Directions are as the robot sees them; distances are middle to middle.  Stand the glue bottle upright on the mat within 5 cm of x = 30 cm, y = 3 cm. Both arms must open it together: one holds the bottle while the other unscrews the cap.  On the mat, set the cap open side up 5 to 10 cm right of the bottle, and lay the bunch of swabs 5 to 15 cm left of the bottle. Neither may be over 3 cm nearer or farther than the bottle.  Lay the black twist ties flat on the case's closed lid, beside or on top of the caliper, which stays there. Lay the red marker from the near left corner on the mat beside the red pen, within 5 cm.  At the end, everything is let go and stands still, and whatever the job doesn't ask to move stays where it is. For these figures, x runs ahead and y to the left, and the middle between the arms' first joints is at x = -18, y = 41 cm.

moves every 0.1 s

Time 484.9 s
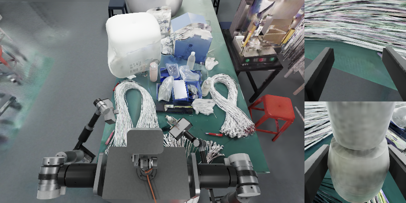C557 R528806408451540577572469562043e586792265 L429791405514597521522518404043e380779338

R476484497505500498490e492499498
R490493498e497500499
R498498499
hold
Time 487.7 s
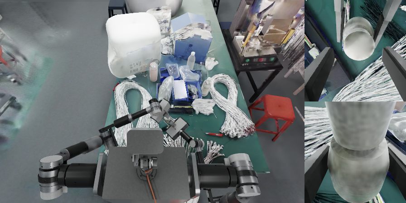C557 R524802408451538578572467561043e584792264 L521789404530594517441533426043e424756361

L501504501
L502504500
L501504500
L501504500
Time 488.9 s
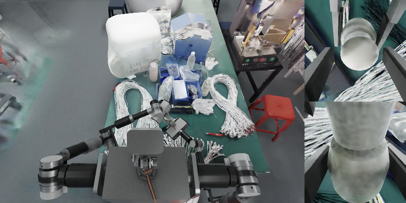C557 R524802408451538578572467561043e584792264 L523793404530594518441533426043e424757360

L501502500e504503496
L501502499
L501502500
L501502500
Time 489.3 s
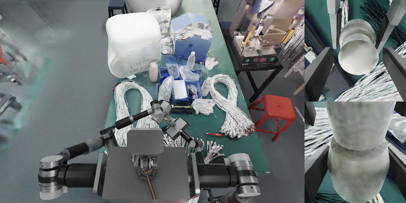C557 R524802408451538578572467561043e584792264 L523794404530594517441533426043e425758359

L500502500
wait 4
L500500500500500500494
L500501500500500500494
L500500500500500500487
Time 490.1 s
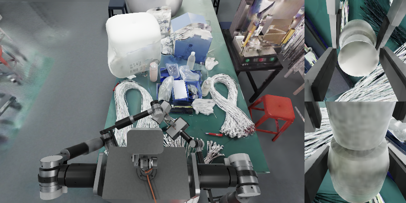C557 R524802408451538578572467561043e584792264 L523794404530594517441533426034e425758358

L500500500499500500487
L501500500500500500487
L500500500500500500487
L500500500500500500494
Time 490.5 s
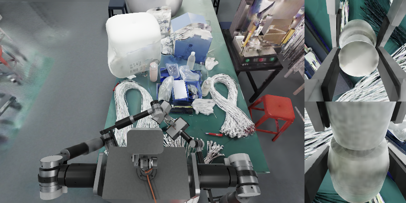C557 R524802408451538579572467561043e584792264 L523795404530594517441533426029e425758358

L500500500500500500494
L500500500493478496494
L500500500486456492504
L502501498484451490500
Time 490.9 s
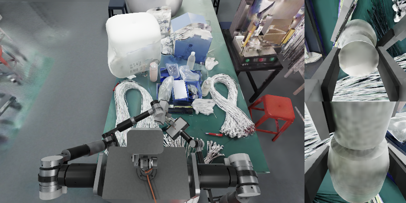C557 R524802408451538579572466561043e584792264 L523794404530594518480524405029e429761354

L502500498484451490500e511507487
L501500499484451491500e502500499
L500499500484451491500
L500499500485452491500
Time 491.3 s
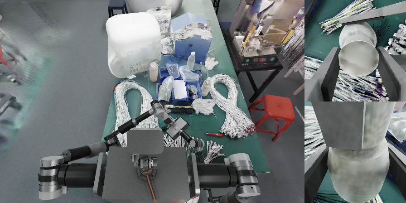C557 R524802408452538579572466560043e584792264 L523794404530594517556497417029e432763350

L500500500485451491500e497499503
L500500500485451491500e496498504
L499500501485451491500
L499500500484451491500
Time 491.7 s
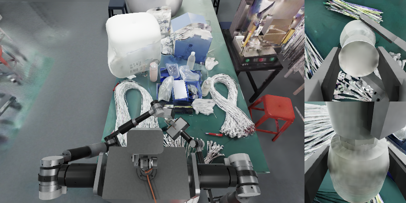C557 R525803408452538579572466561043e584792264 L523794404530594517595473482029e432763350

L500500500484451491500e497498504
L500500501492473495500e496497505
L499500501499496500500
hold
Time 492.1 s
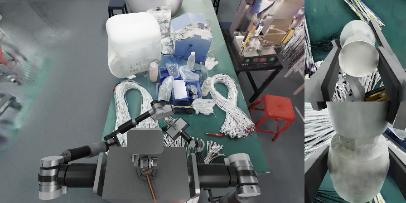C557 R525803408452539579572466561043e584792264 L523794403530594516593467517029e431762351

hold
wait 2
L497495500
L496489499
L497491499e490493512
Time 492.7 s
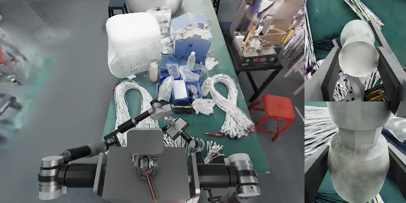C557 R524802408451538579572466561043e584792264 L522792403530594516593467518029e431762352

L497491499e488492515
L494488500
L497491499
L499497500
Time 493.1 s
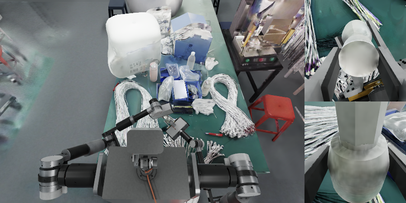C557 R524802408451538579572466561043e584792264 L521788403530594517593467517029e428760355

Le496497505
Le496497505
hold
hold
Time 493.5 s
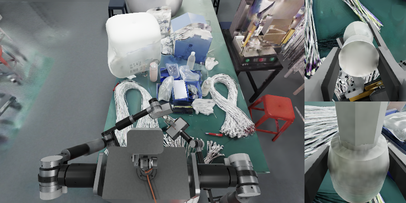C557 R524803408451538579572466561043e585792264 L521788403530594517593468518029e428759356

hold
R506501501 L505500500
R512502501 L510500500
R514503501499500501490 L511501500
R514503501 L511501499e502492506
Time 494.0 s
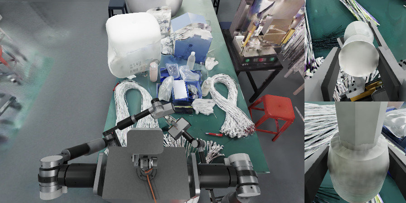C557 R528803408451538578572468561043e588792264 L524788403530594517593467518029e429758356

R514502501499500501490 L510500499500501497500e495496506
R514502500 L509500501501501494500
R514503501499500502490 L508501500500501493500
R514503501 L508501499500502493500
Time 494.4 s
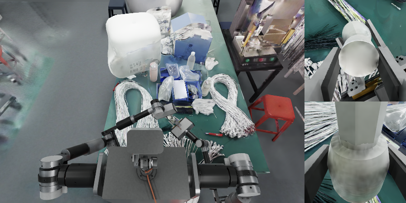C557 R533803408449538578573471562043e594792265 L529788403538591517590459516029e427759357

R514503501499500501490 L508501500500501493500
R514502500499500502490 L508502499500501493500
R514502501 L508502499500502493500e488505500
R514503501499500501490 L508501499500502493500e488504501
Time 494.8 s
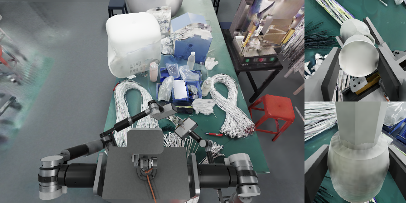C557 R539805408448537577574474562043e600791265 L533788403549586516585449514029e424762355

R514503500498500502490 L507501500500501493500
R514503501 L508501500500501493500
R514503501499500502490 L508502499500502493500
R514502501 L508501499500502493500
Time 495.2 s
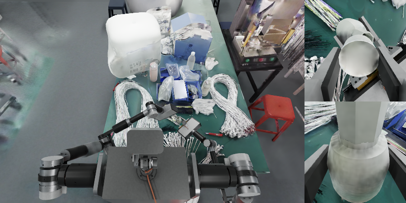C557 R545805409447537576575477563043e605791265 L537789403558580515579440511029e421765353

R514502501499500502490 L508501500500501493500
R514502501 L508502500500501492500
R514503500499500501490 L507502499500502493500
R514503500499500502490 L507501499500502493500e491504499
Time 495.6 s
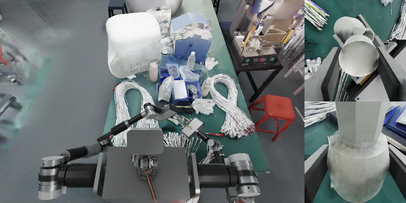C557 R551806409446536576575480563043e610790265 L540789403567572514572431509029e419768350

R514503501499500502490 L508501499500501493500e491504499
R514503501 L508502499500501493500
R515502501499500501490 L509501499500502493500
R514502501498500502490 L508502499500502493500
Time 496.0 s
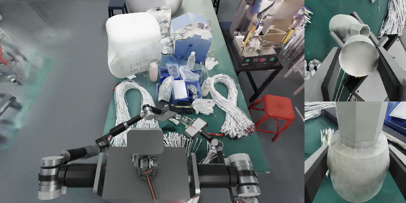C557 R557807409445536575576484563043e615788265 L545788403576564513564423507029e417771349

R514503501 L508501500500501493500
R514502501499500502490 L508501499500501493500
R514502500 L508501499500502493500
R514503500499500502490 L508501500500502493500
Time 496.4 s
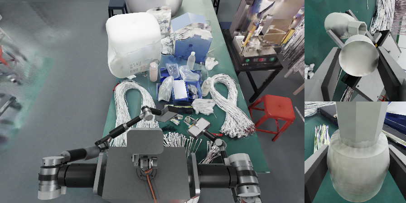C557 R562807410444536575576487564043e618787266 L548789403582555511555417505029e416773346

R514503501 L508501500500501493500
R514503501499500501490 L508501499500501493500e494502500
R514502501498500502490 L508502499500502492500e493501501
R514502501 L507502500500502493500
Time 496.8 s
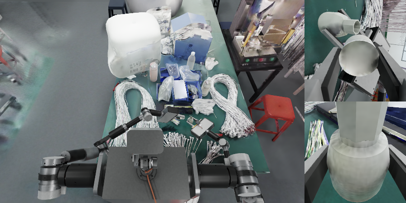C557 R568809410443536574576490564043e621786266 L552789403589545509545411503029e414774345

R514502501499501502490 L507501500499501493500
R514503500 L508501499500501493500
R514503500499500502490 L508502499500502493500
R514503501 L508501500500502493500
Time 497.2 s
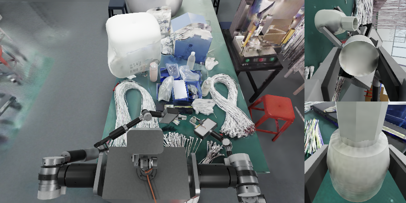C557 R574810410442535574577493564043e623786266 L555789402593535507535406502029e414775344

R514503501499500502490 L508500501500501493500
R514504501 L509500499499501493500e500498504
R514505501499500502490 L508500499499502493500e500496505
R513504501 L508501500500502493500
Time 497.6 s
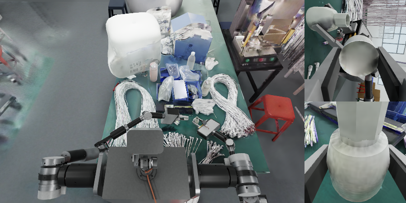C557 R580812410441534573577497564043e624785266 L559790402597525504525403501029e415774344

R508503501499500501490 L504501501500500496500
R505504500 L504500501500500496500
R506506500 L506500500500501495500e502496504
R506507501499500501490 L506500500499501495500e502495506
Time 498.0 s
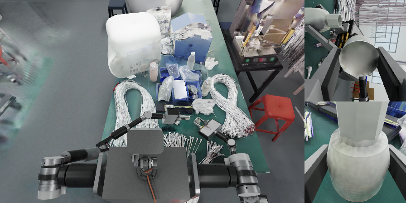C557 R582814410440534572577498564043e625785267 L561790402598518503518402501029e418774343

R506507501 L505500500500501496500
R505505500 L504500501500501496500
R504505500499500501490 L504500501500501496500
R503504500 L503500501e499496506
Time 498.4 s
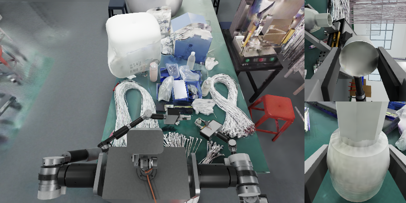C557 R584816410440535572577500564043e625785267 L563789402599512502512401500029e421773343

R502504501 L503499500499500498500e496495509
R501505500 L502500500500501497500
R501505500 L503500501
R501504500 L503500501500500498500
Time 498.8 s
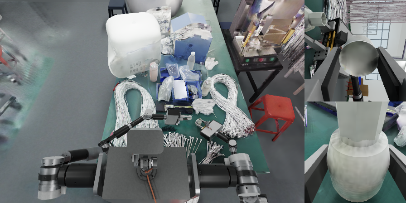C557 R585818410440535572577500564043e625785268 L565789402600509501509400500029e422772344

R500503500 L502499500500500497500e499496506
R500503500 L502499501e498495508
R500503500 L502500500500501499500
R500503500
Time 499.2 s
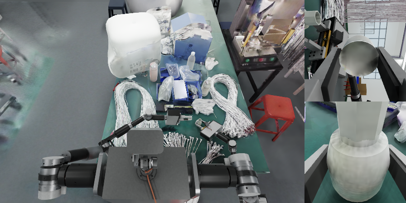C557 R586820410440535572577500564043e624786268 L565790402600506501506400500029e422771346

R500502500 L501500501500500498500
R500502500 L502500501
R500502500 L502499501e497494509
R500502500 L501499500499500499500e495494511
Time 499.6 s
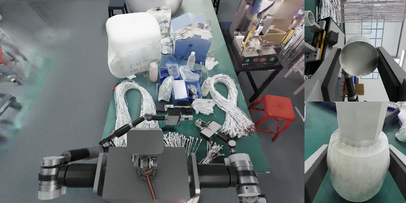C557 R585820410440535572577500564043e624786268 L566789402600503501503400500029e423770346

R501503500 L501501499500501499500
R500503500
R500502500 L501500501500500499500
R500502501 L502500500
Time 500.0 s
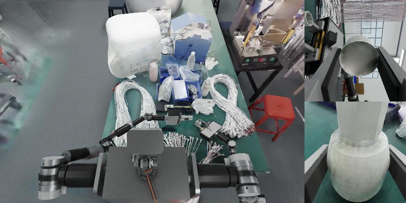C557 R586822410440535572577500564043e623786268 L567790402600502500502400500029e424769347

R500502501 L502500500500500498500e501494506
R500502500 L501500501e500494508
L501500501
hold
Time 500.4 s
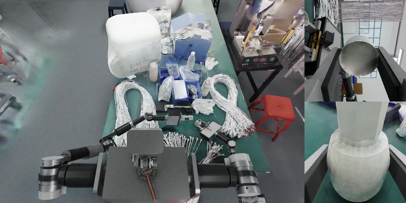C557 R586822410440535572577500564043e623786268 L567789402600501500501400500029e424768349

hold
hold
hold
hold
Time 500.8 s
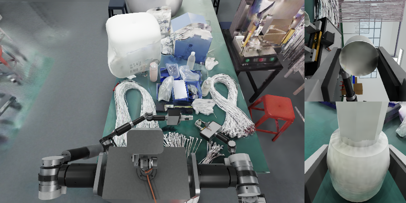C557 R586822410440535572577500564043e623786268 L567790402600501500501400500029e424768349

R500500500500500500518
R500500500500500500518
R500500500500500500505
hold
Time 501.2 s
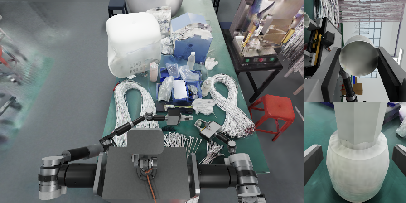C557 R586822410440535572577500564060e623786268 L567790402600501500501400500029e424768349

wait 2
R501494499
R502489497
R503487497
R503487497
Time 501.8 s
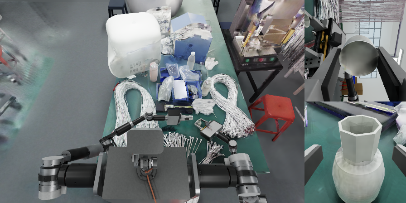C557 R586817410440534572577501564060e624785267 L567790402600501500501400500029e424768349

R503487497
R503487497
R503487497
R502487497
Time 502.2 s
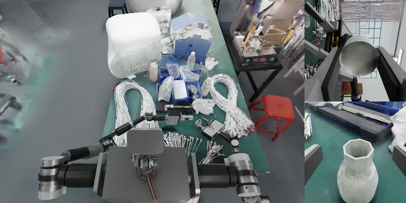C557 R587811409440534572577501564060e627784265 L567790402600501500501400500029e424768349

R502488497
R503487497
R503486497
R503487497
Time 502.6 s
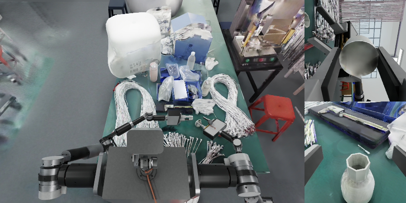C557 R588806407440534572577501564060e630782264 L567790402600501500501400500029e424768349

R503487497
R503487498
R503487497
R502493498
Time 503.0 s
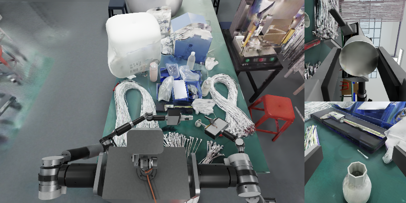C557 R589800406439534572577500564060e632781263 L567790402600501500501400500029e424768349

hold
hold
hold
R500501501e498501501
R499505502500498500500e497503506
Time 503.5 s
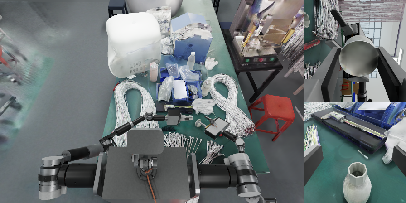C557 R589801406439534572576500565060e632781264 L567790402600501500501400500029e424768349

R499508504499495500500e495506514
R499510506498492500500e493509522
R497510507498490501500e491510529
R495509508499489502500e489510533
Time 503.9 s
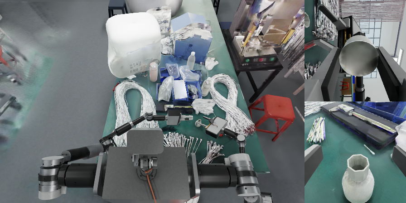C557 R588806407430536561566503575060e630784274 L567790402600501500501400500029e424768349

R492507507499486504500e488510539
R489502505500484505500e486508543
R487495504501483507500e486506545
R485489501502483509500e486503545
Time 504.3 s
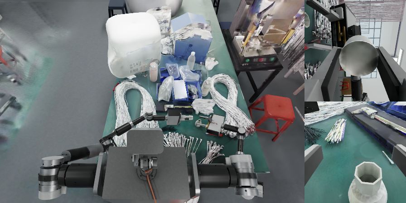C557 R583807408414530541545507589060e624787291 L567790402600501500501400500029e424768349

R485484499504482510500e486501545
R484479496505482510500e486498545
R486476496505483511500e486496542
R488475493505483511500e488494539
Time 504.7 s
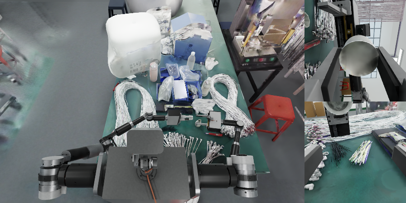C557 R577798404402513517518506598060e619786308 L567790402600501500501400500029e424768349

R490475494506485510500e489494534
R493478494505488509500e491494527
R496483495504492507500e494495519
R497490498502496504500e496497511
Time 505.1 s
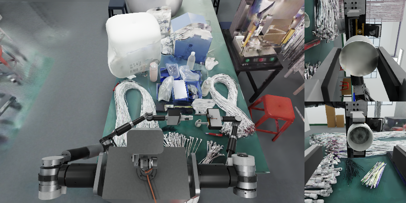C557 R575790402400501502502500600060e616784319 L567790402600501500501400500029e424768349

R498497500e498499505
hold
hold
hold
hold
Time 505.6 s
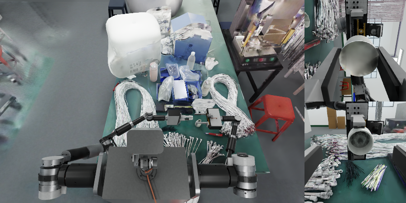C557 R574789402400500501501500600060e615784320 L567790402600501500501400500029e424768349

R497499500501499500492
R494499501500499500492
R494500502500500500492
R494500501500500500493
